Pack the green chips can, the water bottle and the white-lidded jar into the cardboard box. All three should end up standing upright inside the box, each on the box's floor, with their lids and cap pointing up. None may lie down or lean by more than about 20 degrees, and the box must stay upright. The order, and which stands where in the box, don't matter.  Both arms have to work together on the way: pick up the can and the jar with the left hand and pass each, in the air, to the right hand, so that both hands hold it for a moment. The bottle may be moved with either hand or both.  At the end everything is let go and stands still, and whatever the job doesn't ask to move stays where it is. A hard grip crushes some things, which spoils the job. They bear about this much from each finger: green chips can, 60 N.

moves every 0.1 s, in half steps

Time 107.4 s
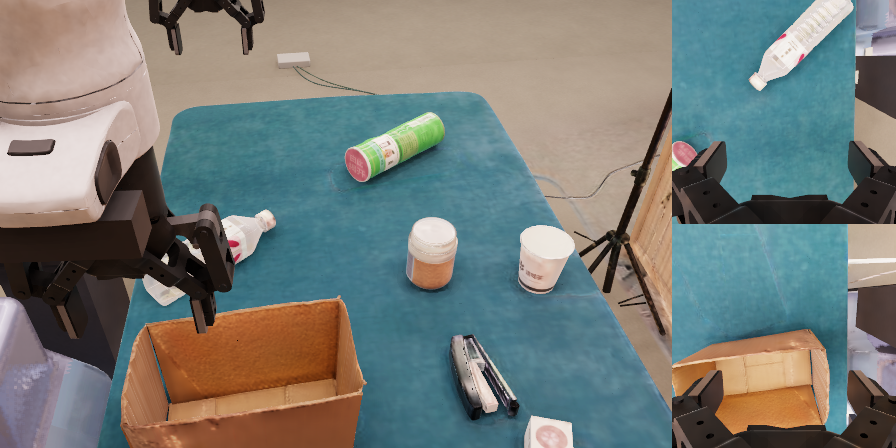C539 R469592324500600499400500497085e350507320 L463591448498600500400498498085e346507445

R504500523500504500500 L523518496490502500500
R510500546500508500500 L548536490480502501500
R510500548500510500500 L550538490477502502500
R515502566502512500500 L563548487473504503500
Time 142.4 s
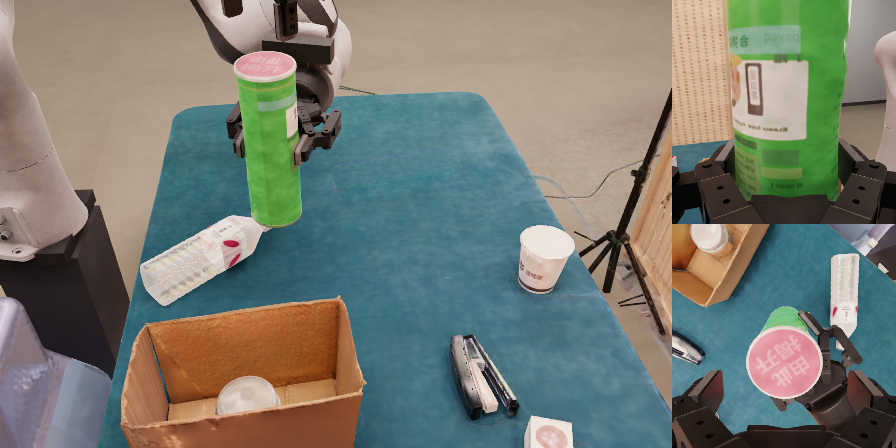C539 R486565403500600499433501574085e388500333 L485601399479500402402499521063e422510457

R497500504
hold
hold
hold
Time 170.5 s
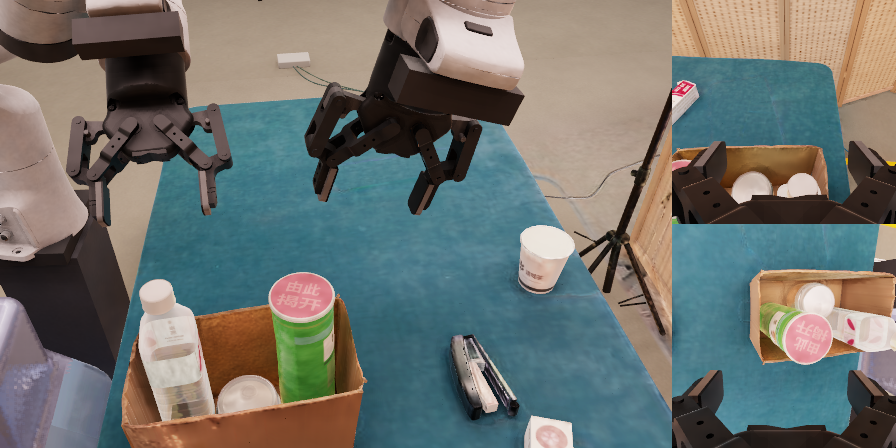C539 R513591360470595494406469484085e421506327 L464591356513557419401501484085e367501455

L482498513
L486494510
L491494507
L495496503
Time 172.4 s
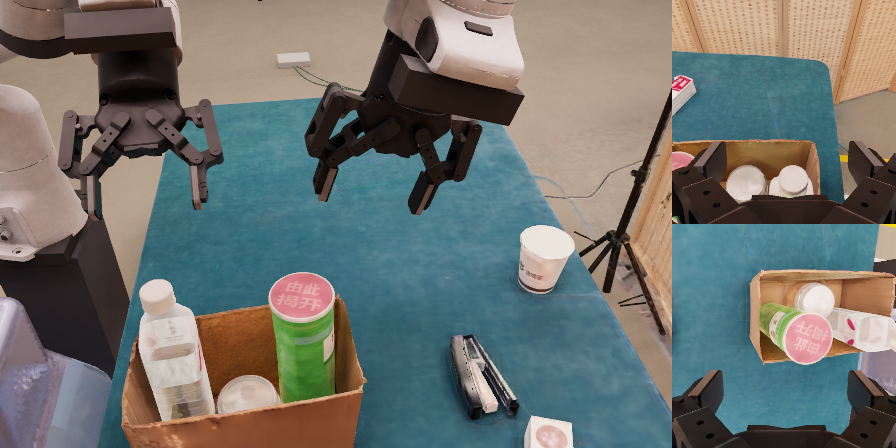C539 R513591360470595494406469484085e421506327 L462591357513558419401500484085e364501456

hold
hold
hold
hold
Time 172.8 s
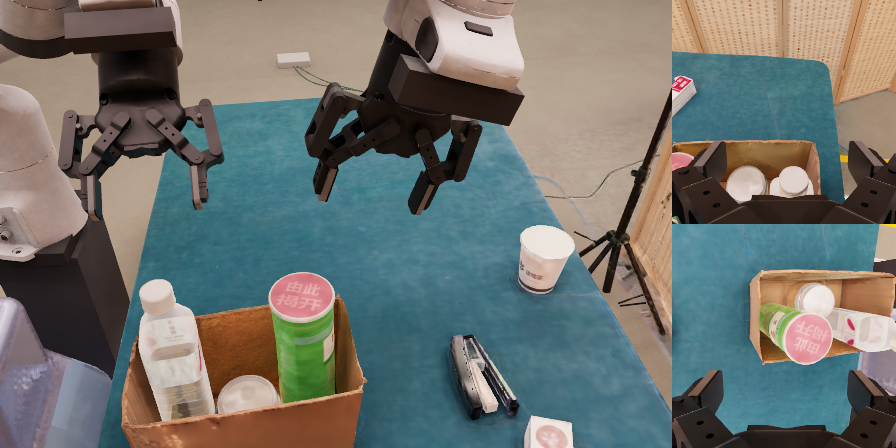C539 R513591360470595494406469484085e421506327 L462591357513558419401500484085e364501456

hold
hold
hold
hold
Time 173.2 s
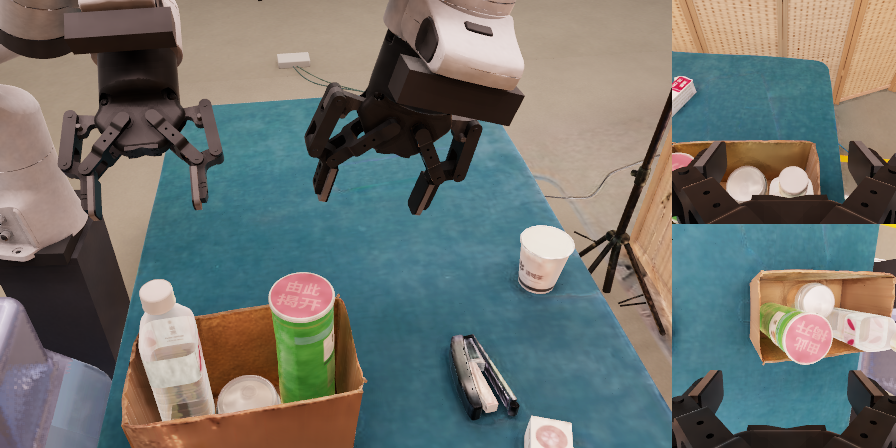C539 R513591360470595494406469484085e421506327 L462591357513558419401500484085e364501456

hold
hold
hold
hold
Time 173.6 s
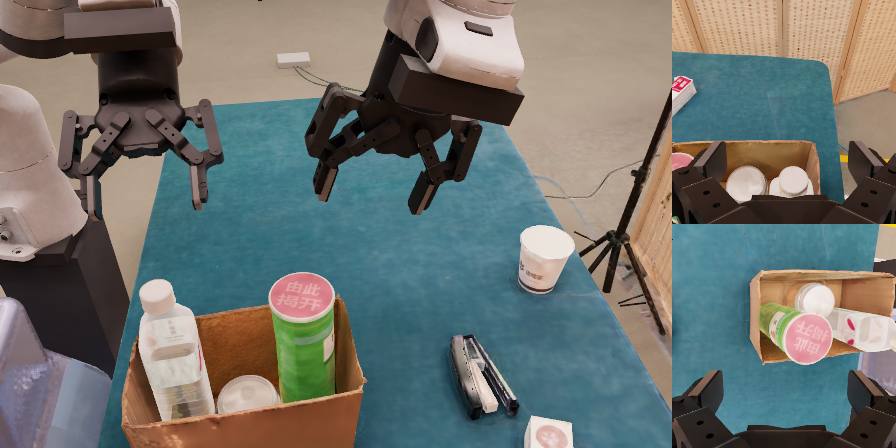C539 R513591360470595494406469484085e421506327 L462591357513558419401500484085e364501456

done
